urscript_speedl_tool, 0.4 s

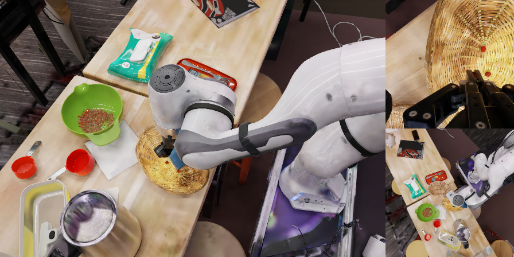R -46 787 395, 2 100 4, -81 4 -58, 5. Camera 848, 0 86 52, 100 1 0

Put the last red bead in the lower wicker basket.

speedl(in_tool([0.005, 0.009, 0.035, 0.00, 0.00, -0.01]), a=5)
rq_move(255)
